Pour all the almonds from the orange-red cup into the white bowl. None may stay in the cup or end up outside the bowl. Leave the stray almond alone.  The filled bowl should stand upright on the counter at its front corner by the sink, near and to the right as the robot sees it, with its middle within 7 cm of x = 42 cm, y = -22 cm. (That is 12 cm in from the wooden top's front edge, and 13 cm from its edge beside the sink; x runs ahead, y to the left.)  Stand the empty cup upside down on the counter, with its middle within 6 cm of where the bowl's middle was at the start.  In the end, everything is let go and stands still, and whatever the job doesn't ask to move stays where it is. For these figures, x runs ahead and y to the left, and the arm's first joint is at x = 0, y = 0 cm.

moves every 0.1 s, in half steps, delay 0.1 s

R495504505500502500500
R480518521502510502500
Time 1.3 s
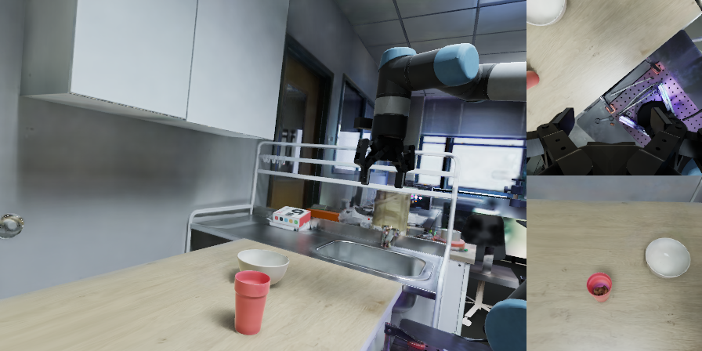C503 R571508428499600499596501527085

R458538543503520505500
R434562563505530505500
R416582574505538507500
R405600578504544509500
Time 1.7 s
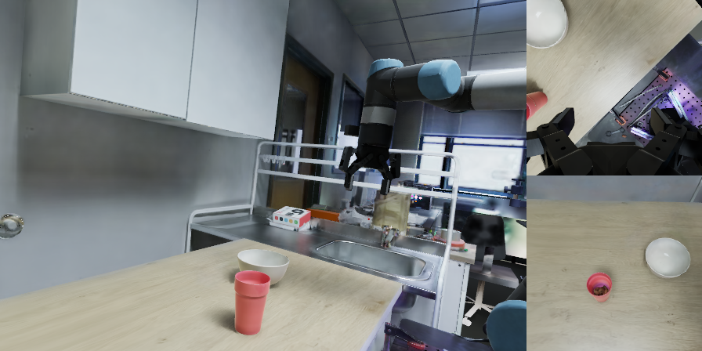C503 R562515437497600502599503514085

R399616575502550511500
R399628567502552513500
R400634557501552514500
R409634545501550514500
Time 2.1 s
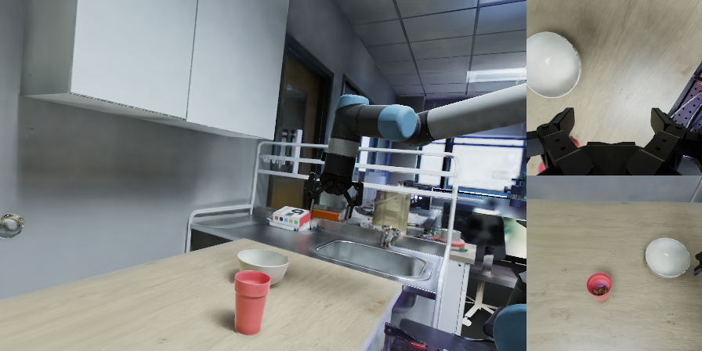C503 R544535451490599507598511483085

R419628532499546514500
R432618518498542512500
R445602510496536511500
R461580503497528508500
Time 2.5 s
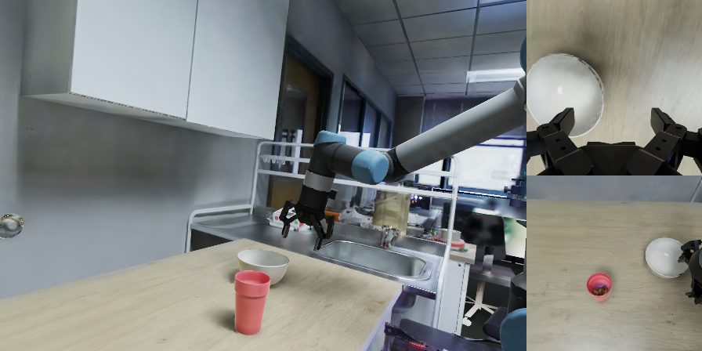C503 R530556457484598511588519457085

R478552498497516506500
R491526494498508502500
R499510494
R501506494
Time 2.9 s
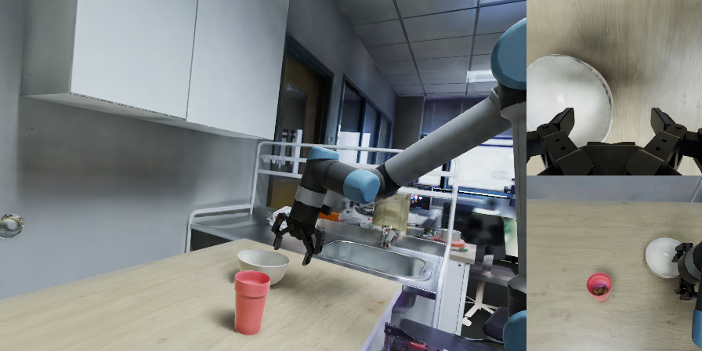C503 R525564458482598512582522447085

R503506496
R503506496
R503504496
hold
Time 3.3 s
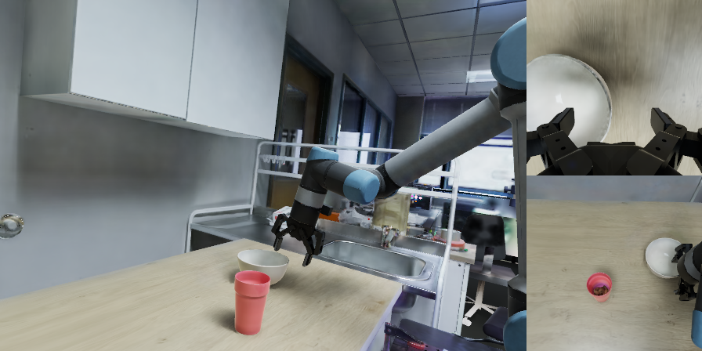C503 R526564458482598511582521447085

R496512499500500500460
R492522501500500500460
R487532502500500500460
R488532500500500500460
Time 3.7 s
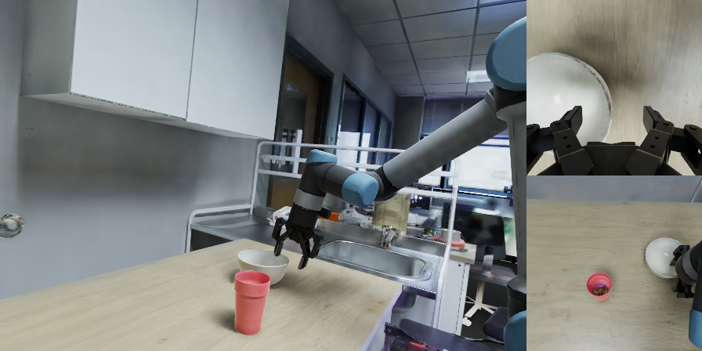C503 R525567458482598511582521447061

R488532500500500500460
R490530500500500500460
R494520501500500500473
R498510502500500500487
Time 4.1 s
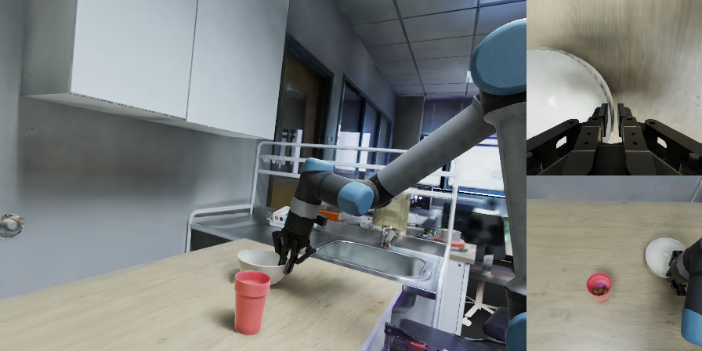C503 R523572458482598511582522447010

R502498498500500500494
R500502498500500500494
R503496496500500500494
hold
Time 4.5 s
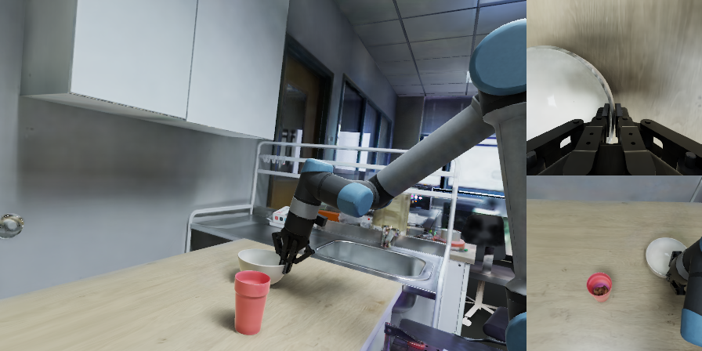C503 R522572458481598511582522447006

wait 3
R500454500
R500410500
R500418502
R500462502
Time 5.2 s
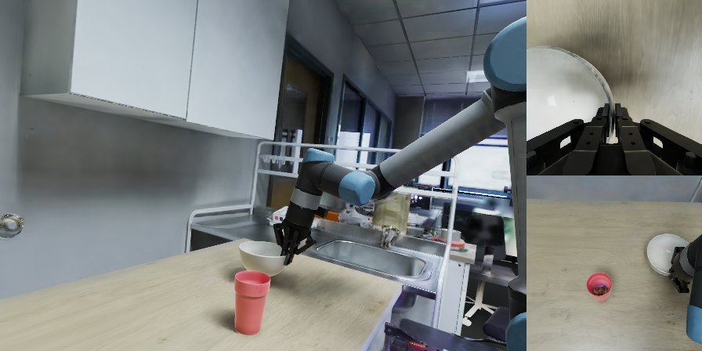C503 R523564457482598511582521447006

R500496502
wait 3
R528502515500510500494
R601510547500540498494
R694522574500576498494
